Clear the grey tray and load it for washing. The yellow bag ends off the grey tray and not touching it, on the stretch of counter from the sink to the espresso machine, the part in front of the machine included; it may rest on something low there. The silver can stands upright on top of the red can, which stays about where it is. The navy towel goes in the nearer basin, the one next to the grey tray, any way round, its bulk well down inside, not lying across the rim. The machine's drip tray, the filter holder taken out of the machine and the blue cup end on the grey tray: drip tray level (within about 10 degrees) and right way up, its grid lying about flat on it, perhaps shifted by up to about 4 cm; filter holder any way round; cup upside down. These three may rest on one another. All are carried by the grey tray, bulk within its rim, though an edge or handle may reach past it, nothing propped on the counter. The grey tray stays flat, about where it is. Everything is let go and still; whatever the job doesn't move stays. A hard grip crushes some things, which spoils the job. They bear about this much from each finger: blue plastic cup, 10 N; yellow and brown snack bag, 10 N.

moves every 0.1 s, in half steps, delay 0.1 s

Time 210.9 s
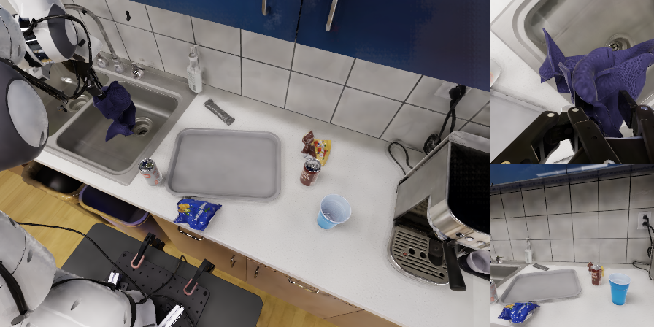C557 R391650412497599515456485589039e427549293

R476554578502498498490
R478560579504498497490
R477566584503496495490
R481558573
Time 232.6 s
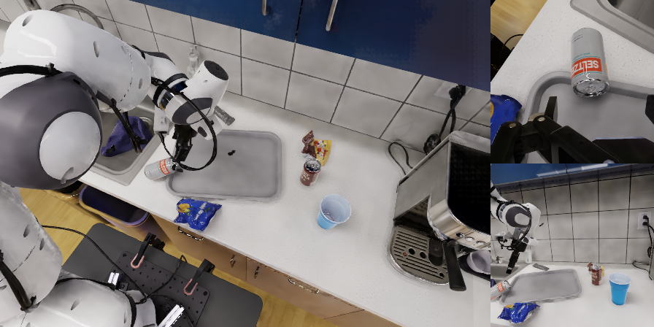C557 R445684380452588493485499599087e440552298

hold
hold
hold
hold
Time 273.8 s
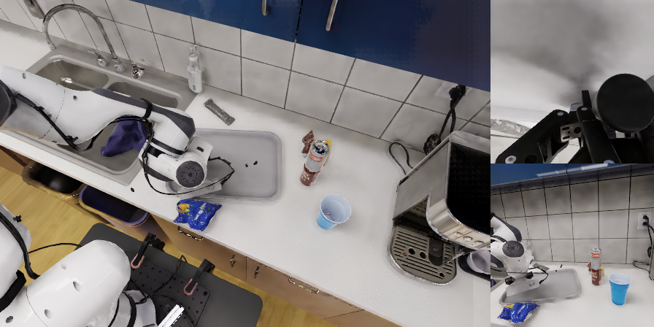C557 R454711390481575563405501469026e395574317

R509520494503506504490
R510522490501508504490
R510522488501508504490
R510522488501506504490
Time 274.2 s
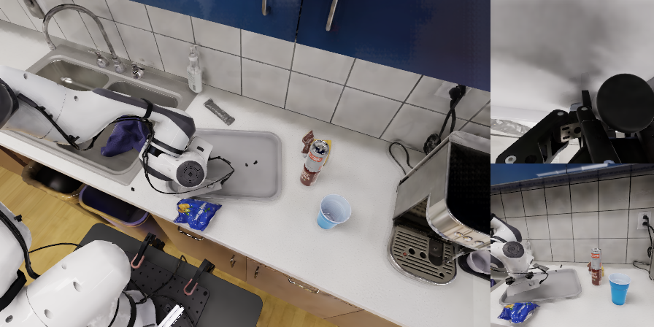C557 R455712391481575563405501470026e395575317

R508518488
R506514487
R504512487
R502512487
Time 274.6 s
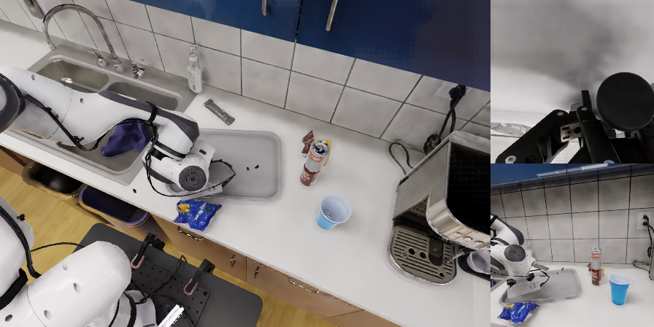C557 R456713391481573565404500472026e396576319

R500510488
R500510488
R498508490
R499506492
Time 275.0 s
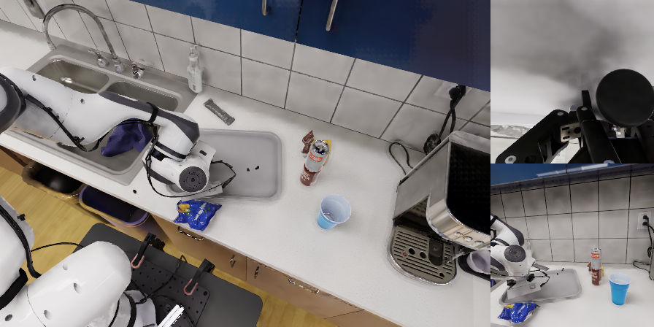C557 R456714390481574565404500472026e396576319

R497504494
R497502496
hold
hold
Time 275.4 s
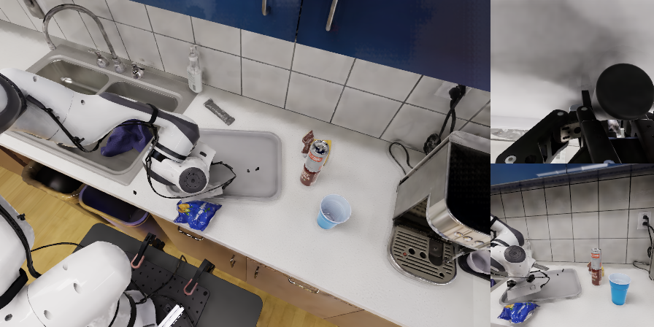C557 R456714390481574564404500472026e396577319

R496498501
R496498501
R496498501
R496498501
R496498501
R496498503
R498496502
R498496502
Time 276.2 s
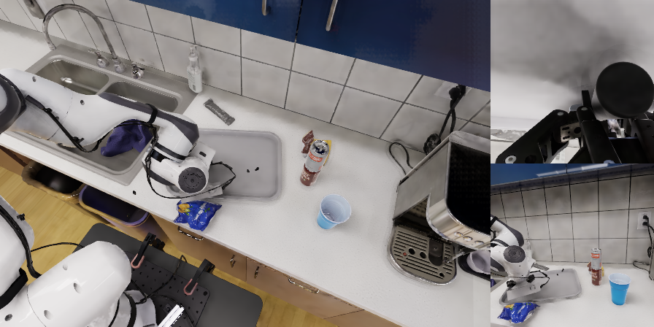C557 R456715389482575564404500472026e395577319

R498496502
R498496502
R498496502500500502540
R500494502500500502540
R500494502500500502540
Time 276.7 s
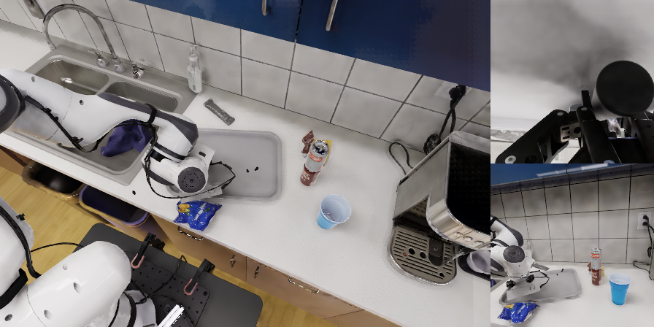C557 R455715389482575564404500472031e395577319

R502494502500500502537
R505448495500500502528
R506402489500500502520
R511362482503504504511
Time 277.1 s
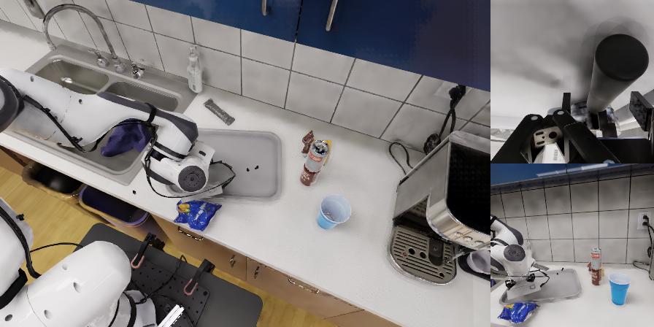C557 R456713389481575563404501471066e395575317

R509340474503508506500
R530354452504516511500
R551374436505524515500
R562410429505526517500
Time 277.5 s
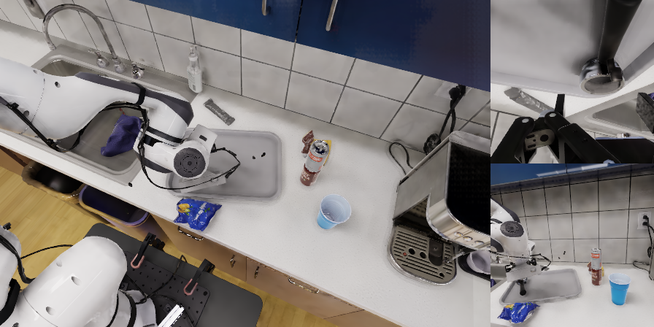C557 R462692386486576563403503474073e399561304

R563436433504526520500
R558452442503524518500
R538466462503518514500
R539468468502516512500
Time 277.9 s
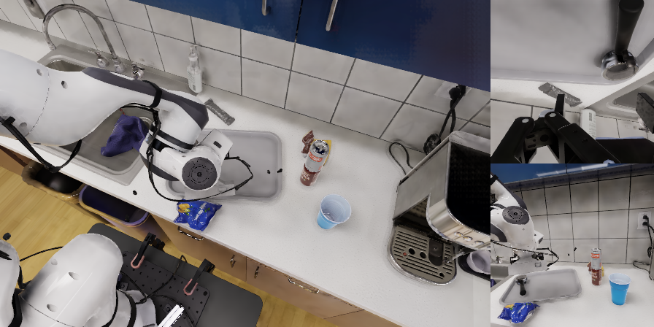C557 R474681376490574566401498487073e411550292

R547466469502518510500
R560460464499520508500
R550466474501516506500
R552464472501516506500
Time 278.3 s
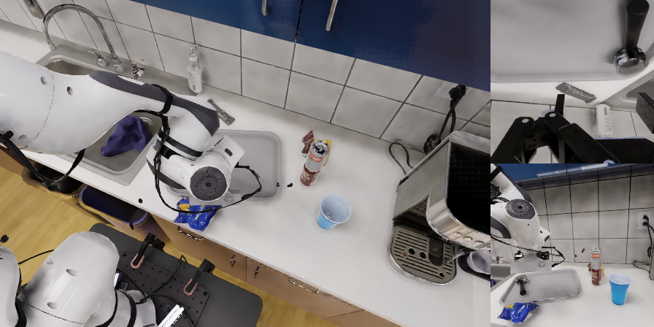C557 R482677370492574567400493496073e414547287

R556460471501518508500
R567454465501520508500
R554458474503516504500
R556456471503516504500
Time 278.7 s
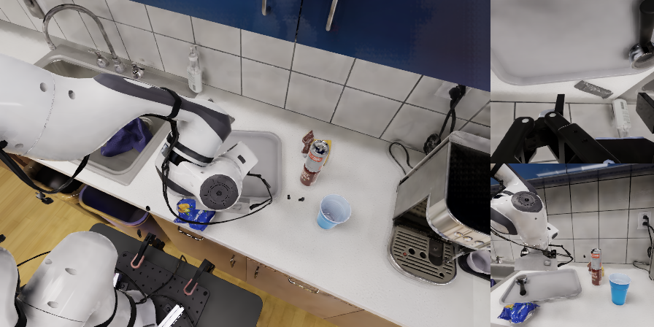C557 R490674364496574568401490505073e414546285

R557454469501518504500
R568448463501520506500
R556454473501516504500
R560452471501516504500
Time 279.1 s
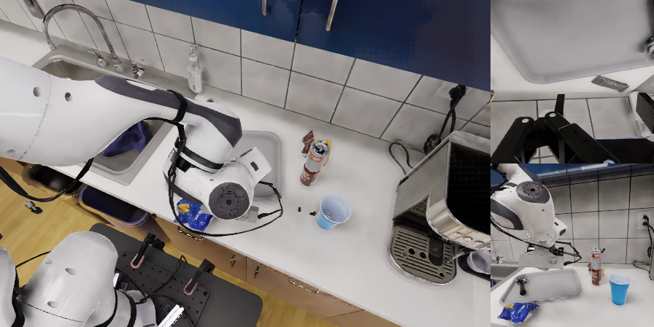C557 R499669358500574568402487514073e413547285

R566450469501518504500
R571446466503518504500
R563448476503516504500
R558450481503514504500
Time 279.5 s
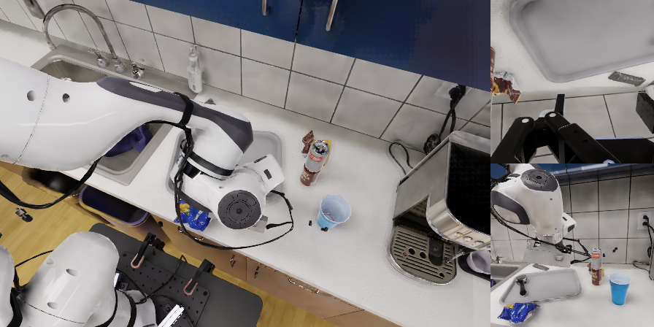C557 R507666351504574567404485523073e412547286

R550454487503512504500
R547454491502510502500
R544458494504510501500
R538460497504508501500
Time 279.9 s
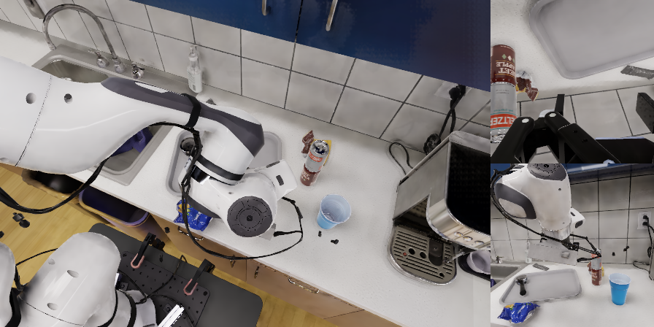C557 R514662347507574567406483529073e413547286

R532462498502506502500
R529464501
R527464501502504502500
R527464501
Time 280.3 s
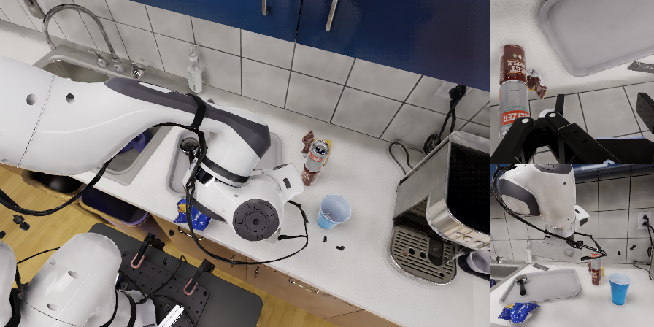C557 R517661345509574566407482532073e414547286

R527466501504504499500
R523468504
R518470507
R514472512
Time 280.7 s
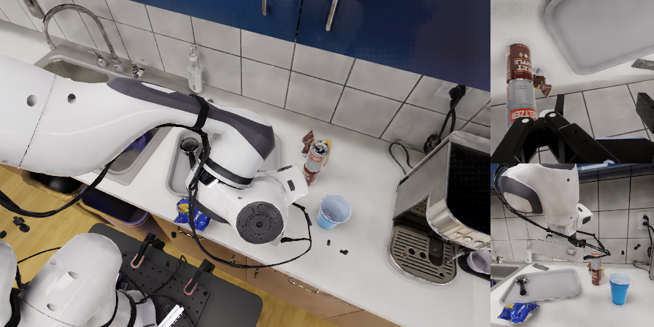C557 R519660344510574566408482534073e415547286

R512472512
R512472512
R512472512
R510476510
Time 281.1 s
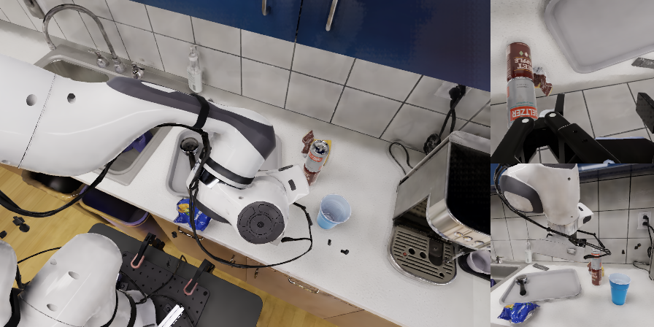C557 R520659344510574567408482534073e414547286

R507484505
R502492502
hold
hold
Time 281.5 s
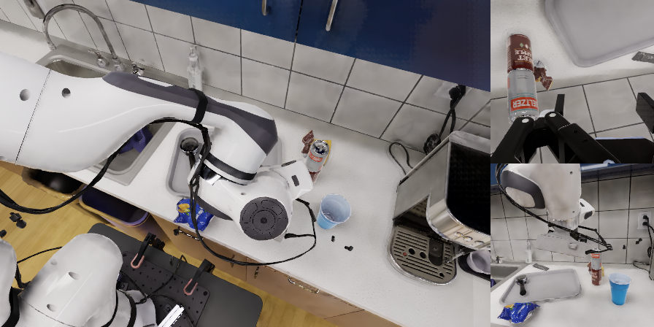C557 R521656345511573567408482534073e413547287

hold
R498504498
R498504498
R498504498
R498504498
R498504498
R498504498
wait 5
R502500502500500500500e502500500
R508502499498502500500e505500503
R519502492494506501500e506502511
R530506486492510501500e512504518
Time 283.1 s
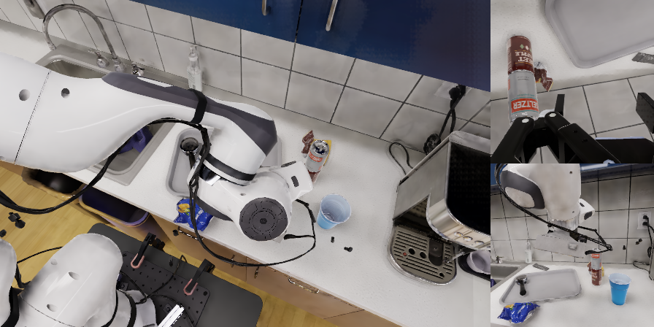C557 R521656345510573567408482535073e413548288

R545506481488514502500e515508526
R559506477484518501500e518510533
R570508471480522500500e524512540
R579510465478524500500e527516546
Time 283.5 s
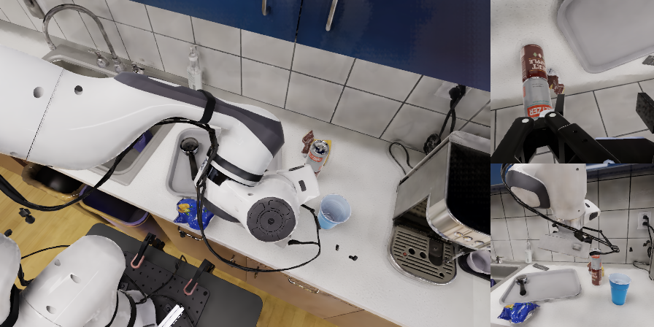C557 R526658341513577563411481541073e416548291

R586514460476528500500e532520551
R593516452476532500500e540522553
R598522447474534503500e549524554
R603526442474536503500e557526554
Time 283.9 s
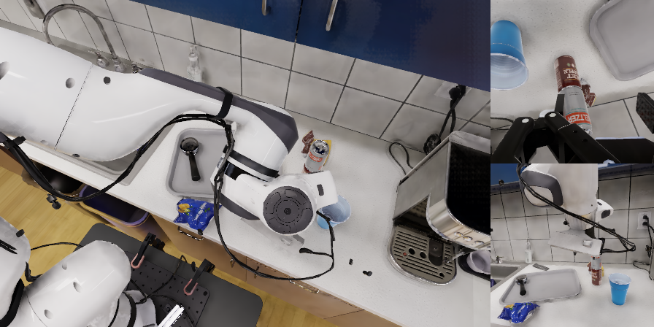C557 R537661334518583552417485554073e421550296

R606532437474538505500e567530553
R608536433474542505500e575532551
R609542429474544505500e582534546
R608548427476544504500e589536540
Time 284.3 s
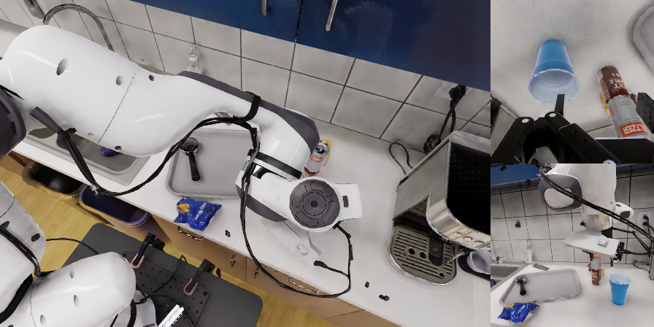C557 R551666324523590538429489569073e432554303

R606554427479544506500e596538533
R606560425481546506500e604540523
R604564424485546507500e608542514
R602568424489546506500e613542503
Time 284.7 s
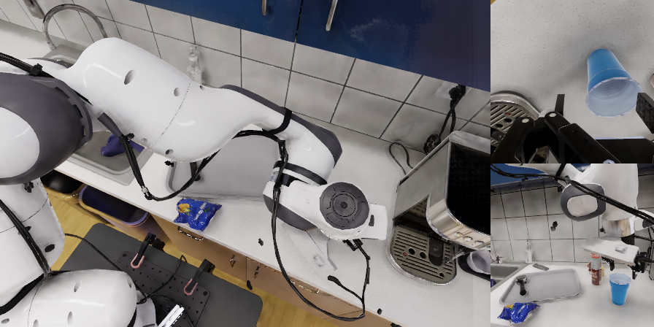C557 R565674311526594523446494584073e445558306

R600570426493548505500e614542491
R598570427495548505500e614542481
R597570431499548504500e612542469
R594566436502546502500e608542459
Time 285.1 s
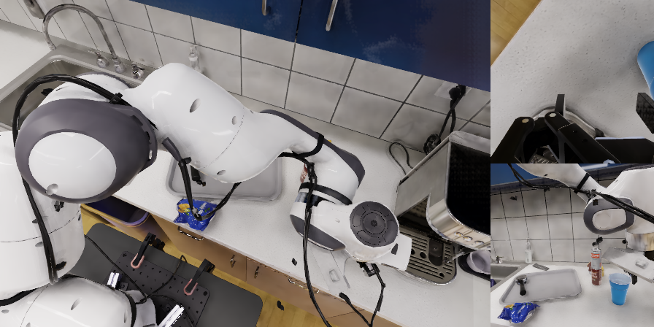C557 R578684299526596514467495594073e461563303

R592562438506546501500e603542450
R591556442510546498500e597540441
R589550445512546498500e590538434
R590542447514546497500e583538430
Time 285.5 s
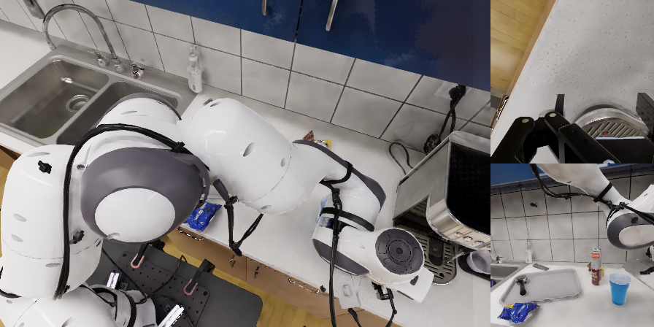C557 R590692288528595511489492599073e476567295

R588532449517544495500e574536425
R587524451519544492500e565534425
R583516454519542492500e557532424
R579510457519540492500e550530428
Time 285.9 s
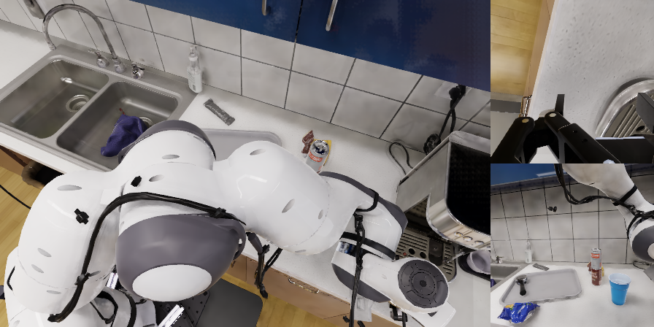C557 R601695278532594512510484598073e486570283

R574504460519536492500e542528431
R570500462519534490500e537526436
R563498466517530491500e530524444
R556498471515526491500e525524451
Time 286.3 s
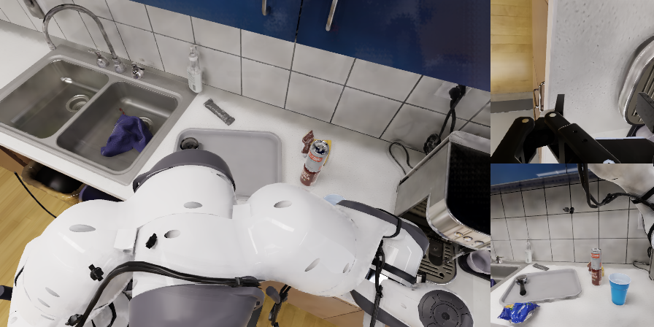C557 R611693270538591515526474593073e491572272

R547500477513522494500e521522459
R538502485511518494500e519520470
R528506495507514497500e515518481
R519512505506508497500e513516492
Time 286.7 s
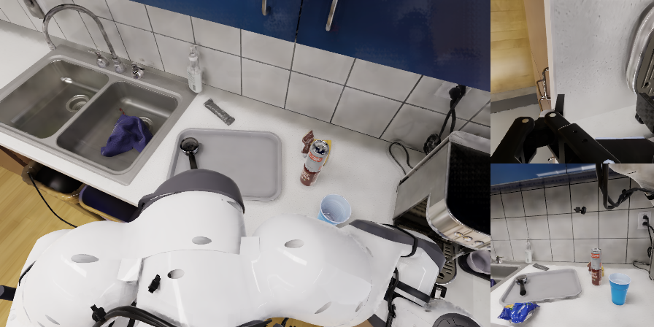C557 R617690264542589516534468588073e492574266

R512514512504506499500
R509516515
R508518513
R506518513
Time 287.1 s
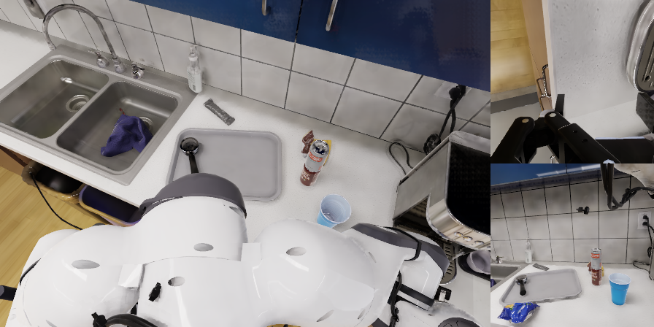C557 R618690264543589517536466587073e493574265

R506516511
R505510507
R504504501
hold
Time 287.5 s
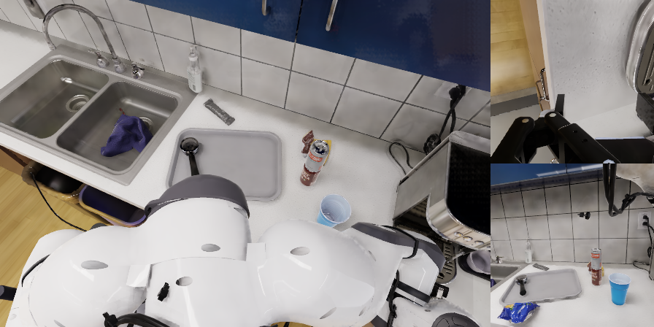C557 R619692265543589517537466587073e494576265

hold
hold
hold
hold
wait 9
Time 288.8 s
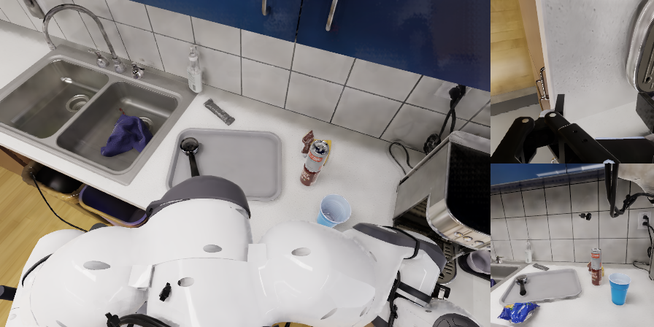C557 R619692265544588517537465586073e494576266

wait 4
R515508524
R533516547
R548524562
R562534572
R570544572
R573546566
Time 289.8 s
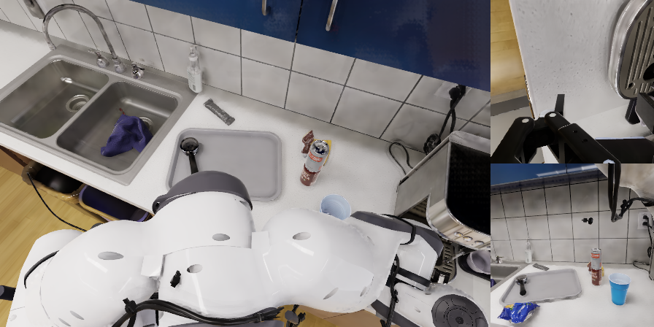C557 R623693274544588518536464586073e496579269

R577550563
R580550560
R575548555
R571556544
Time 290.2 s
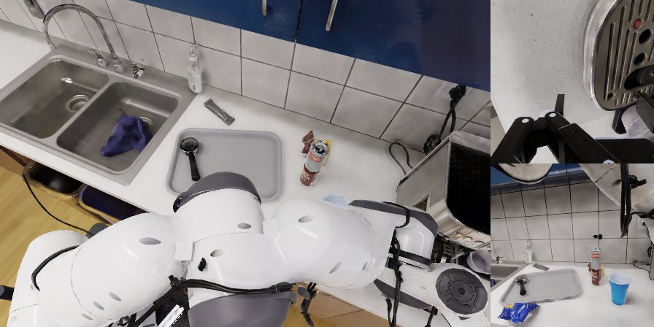C557 R631697285544588519536464586073e500589274

R563562533
R553558521
R543556510
R536552506
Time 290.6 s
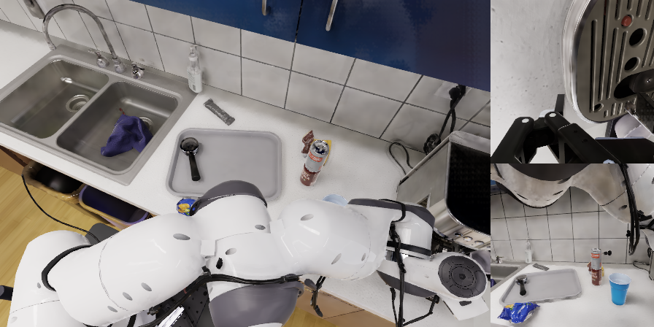C557 R638704291544588519536464586073e504600277

R531546502
R527540501
R522536500
R518534497
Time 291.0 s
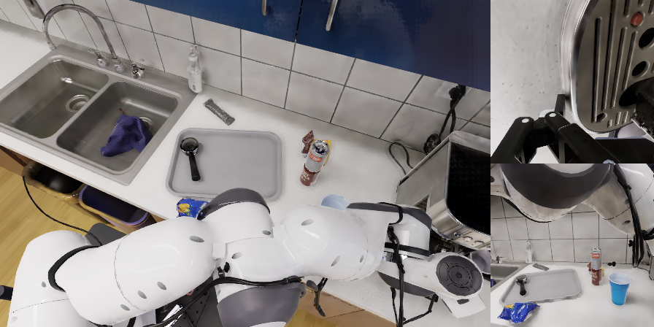C557 R640708291544588518536464586073e506606277

R515534495
R513536495
R513534494
R511528494
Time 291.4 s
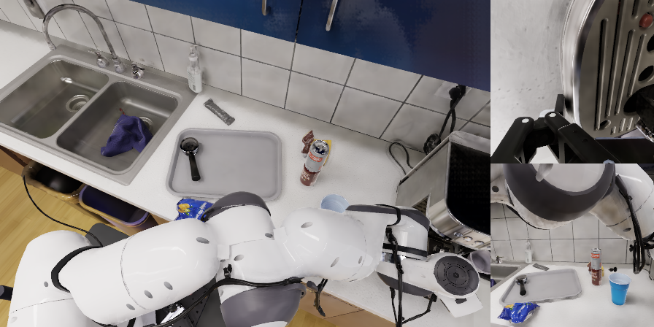C557 R641711292544588518536464586073e506609277

R511522492
R509516492
R509514492
R509514492
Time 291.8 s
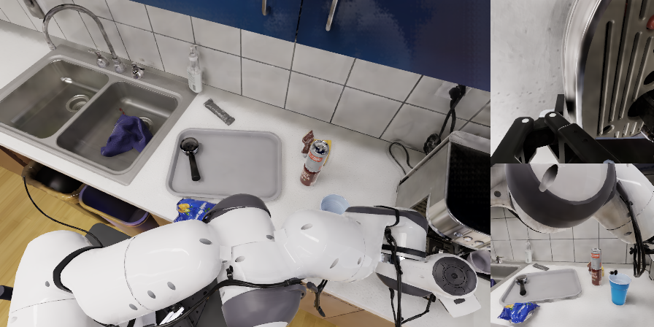C557 R642713292544588518536464586073e507611277

R507514493
R507514495
R506510497
R504506499
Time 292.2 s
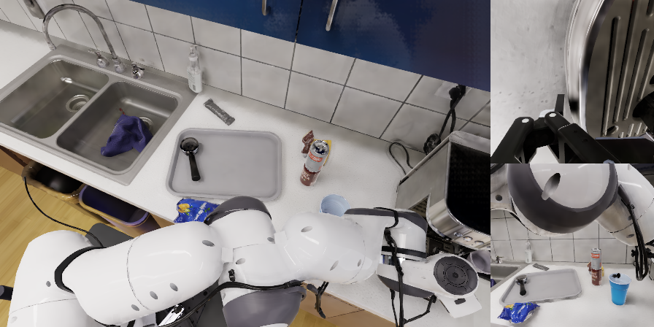C557 R642714291543588517537465586073e507612277

hold
hold
hold
hold
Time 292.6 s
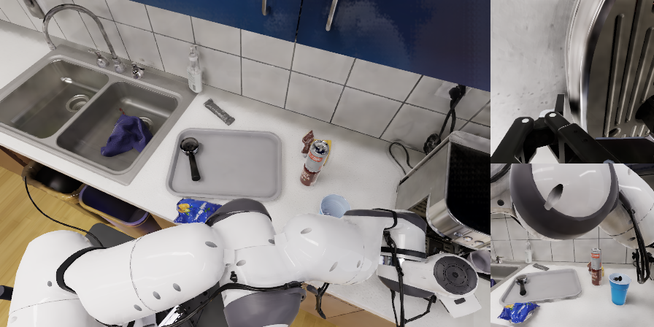C557 R643715291544588517537466586073e507614277

hold
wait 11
R496498499500500500460
R496496499500500500460
R498496498500500500460
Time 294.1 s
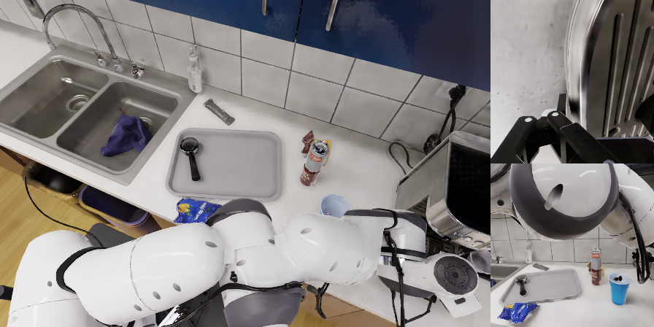C557 R643715291544588517537466586065e507614277

R498496500500500500460
R487496472500500500460
R475496444500500500460
R475496444
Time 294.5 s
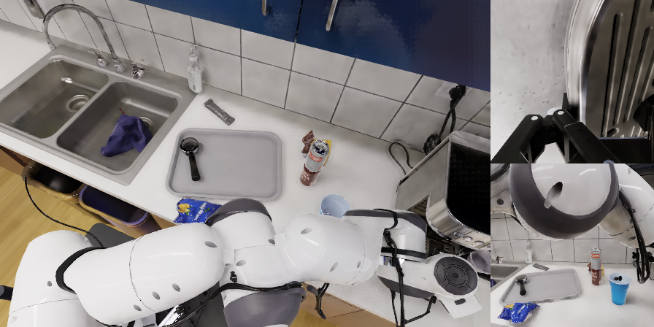C557 R642715289543589516537466586061e507613276

R469496431
R462494430
R468494449
R461486446
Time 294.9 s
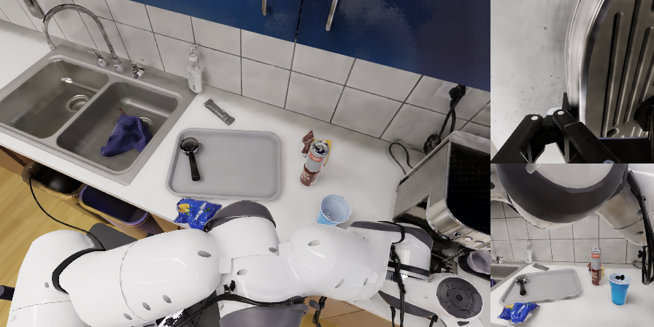C557 R639715278543589515538467586061e507608272

R457478443
R463476452
R450436459503498495490
R441396466503498493490
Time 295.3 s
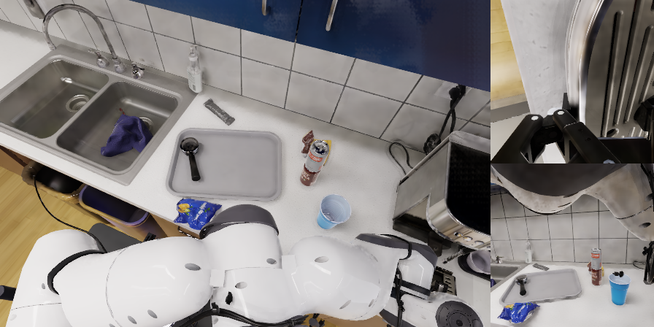C557 R633715269542590515538468587061e506600268

R419364482503492493490
R399348494505488495490
R415380504505490495490
R397392515503484495490
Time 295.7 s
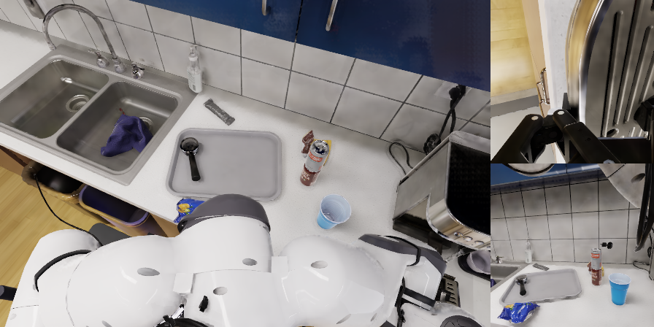C557 R623698264542589517535467588061e498583264

R382402522503476495490
R367400527501470496490
R359392528501466496490
R353384529501466494490
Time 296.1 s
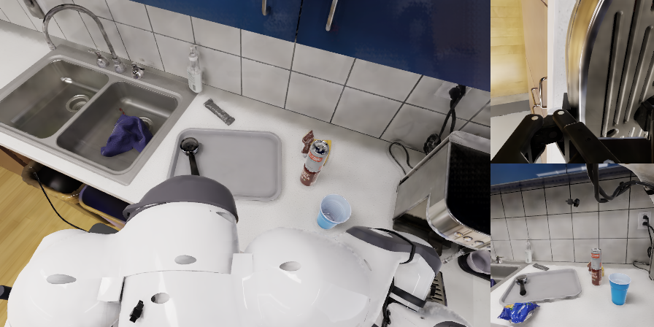C557 R609689266539590521526467591061e488569262

R390408522503474495490
R389408525503474495490
R401420527503474495490
R406426532503474493490
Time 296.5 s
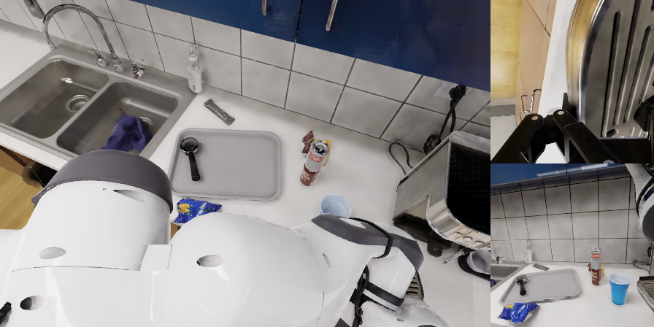C557 R591678270535590526512468594061e474556260

R413428537505474493490
R436438530505480493490
R439442534505478493490
R440444540504476491490
